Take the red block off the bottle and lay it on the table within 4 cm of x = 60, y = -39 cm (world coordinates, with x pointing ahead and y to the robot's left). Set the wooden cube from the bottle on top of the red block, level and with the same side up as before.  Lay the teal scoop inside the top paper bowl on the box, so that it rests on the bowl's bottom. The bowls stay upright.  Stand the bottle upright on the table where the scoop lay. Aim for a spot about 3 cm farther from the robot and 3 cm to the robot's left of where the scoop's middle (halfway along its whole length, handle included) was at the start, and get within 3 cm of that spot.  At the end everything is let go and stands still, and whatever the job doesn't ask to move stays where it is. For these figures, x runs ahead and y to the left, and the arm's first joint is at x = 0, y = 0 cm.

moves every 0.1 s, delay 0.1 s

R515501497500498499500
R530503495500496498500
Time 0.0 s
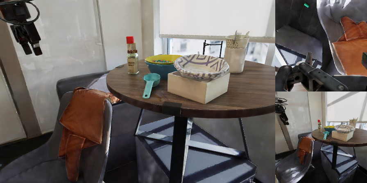C522 R407523397509599506422503563089e337459290

R536503494500496497500
R545505494500495496500
R550506494499494496500
R554507494499494495500
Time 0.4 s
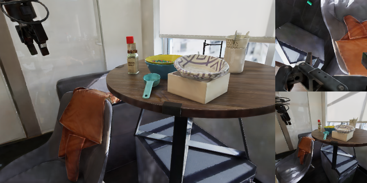C522 R417524394512599507420505560089e338458292

R542505497499495496500
R543504497499495496500
R546502497499494496500
R553502496500494495500
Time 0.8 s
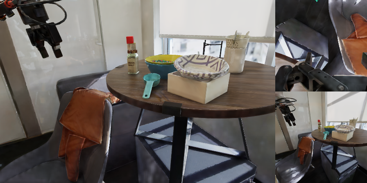C522 R428526392514599507417508556089e341455295

R544501497500495496500
R546502496499495496460
R548502496499494496460
R554502495499493495461
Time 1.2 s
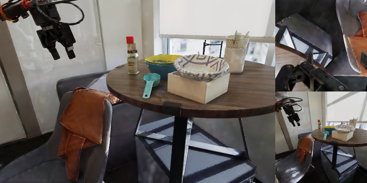C522 R439527390517598508415510552075e344453298

R544502497499495496471
R546503496499495496482
R549503496499495495491
R555503495499494495500
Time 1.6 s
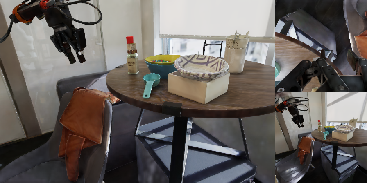C522 R450528388519598509413513548046e349451301

R545502496499495496500
R547502495498495496500
R550502495498494495500
R556502494499494494500
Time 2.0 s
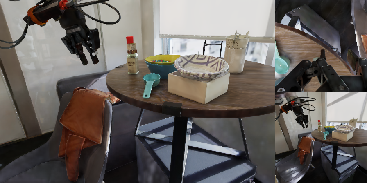C522 R461529386522597510411515544046e354449305

R546502495499495495500
R547503495498495495500
R550503495498494495500
R556503494498494494500
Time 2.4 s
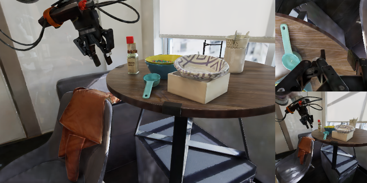C522 R473530384524596511410518540046e359447310

R546502495499495495500
R546503496499495496500
R543502497499495496500
R542501499500495496500
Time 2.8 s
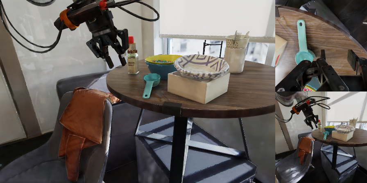C522 R484531381528596510409522535046e365446314

R536501501500496497500
R532501502500496497500
R528501503501497498500
R525500504501497498500
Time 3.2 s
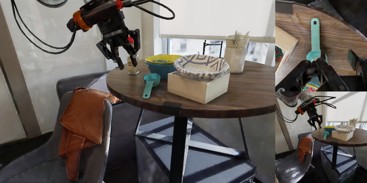C522 R492532379529595510409525532046e369446318

R522500504501497498500
R520499504501497498500
R517499505501498498500
R517499505501498498500
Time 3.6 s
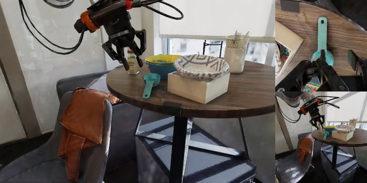C522 R496532378530595510408525531046e371446320

R517499505501498498500
R517499505502498498500
R515499505502498498500
R512499505
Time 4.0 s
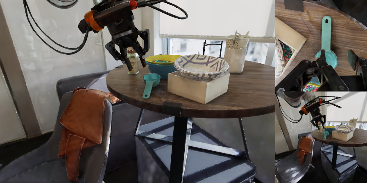C522 R498533378530595511408526530046e373446321

R510499505
R509498506
R508498506
R508498506
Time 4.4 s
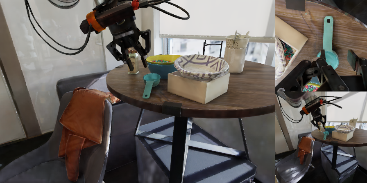C522 R499532378531595511408526530046e373446322

R507499504
R505500503
R503500501
hold
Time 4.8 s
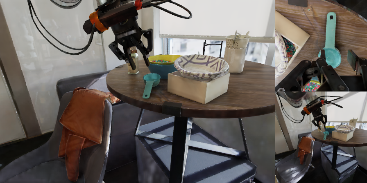C522 R501532379531594513408527529046e374446322

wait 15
R503511499
R507523498
R511532499
R513536500
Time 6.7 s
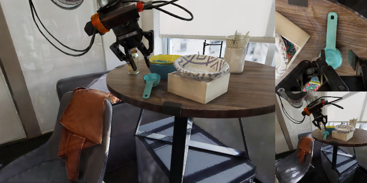C522 R502535379531594513408526530046e376446324

R512534502
R511528503
R509523504
R508519503
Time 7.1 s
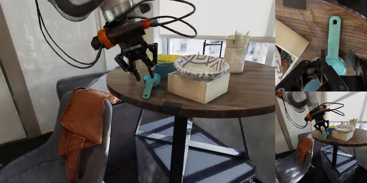C522 R504543379531594513408526530046e379447328

R506514503
R506513502
R505512503
R505512503
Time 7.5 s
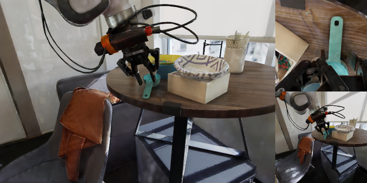C522 R505546379531594513408526530046e381447330

R505513503
R505513502
R505511502
R504509502
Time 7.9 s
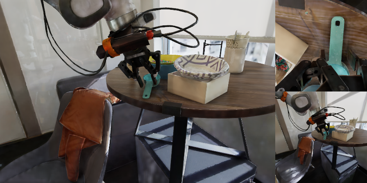C522 R506548380531594513408526530046e382447331

R503506502
R503505502
R503504502
R502504501
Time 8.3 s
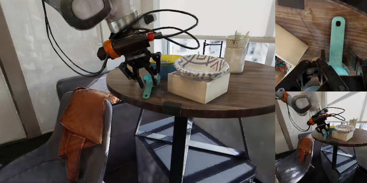C522 R506549380531594513408526529046e383448332

R502504501499500500460
R501502500499500500460
R501500500500500500460
R501499500500500500469
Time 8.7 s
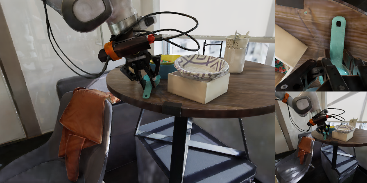C522 R507550380531594512408527529023e383448332

R501498500500500500478
R501498500500500500478
R501498500500500500478
hold
hold
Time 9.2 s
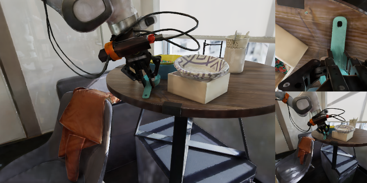C522 R507550380531594512408527529022e383448332

hold
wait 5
R498483499
R497466498
R498446495498500501490
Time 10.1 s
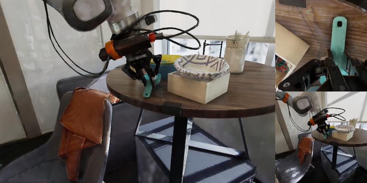C522 R508547380532594513408527529022e382448332

R499431491495500502490
R507426487493501502490
R515427484492502502490
R530439480491502502490
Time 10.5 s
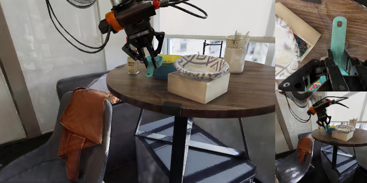C522 R510527378530595510407527526022e381447330

R544451475490502503490
R553469473489502503490
R557483475489502503490
R555493480490502503490
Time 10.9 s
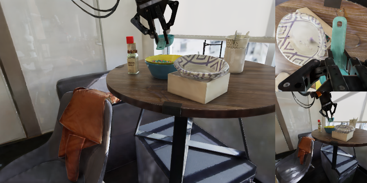C522 R521513372529596504407527525022e386449334

R552500483491501503490
R547502485492501503490
R541502485493501503490
R531501487495502502490
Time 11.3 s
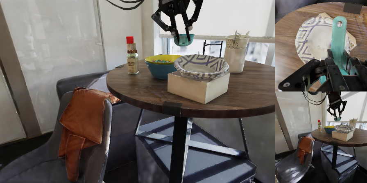C522 R532513369528596498407528523022e396454342

R524504488496502502490
R517506490497502502490
R513507490497501502490
R510507490
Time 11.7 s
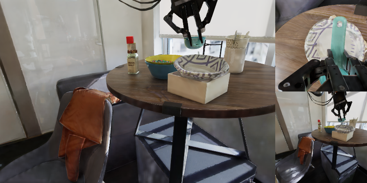C522 R539516367527596494407528522022e403458347

R509507491
R506504491
R504505492
R503506493
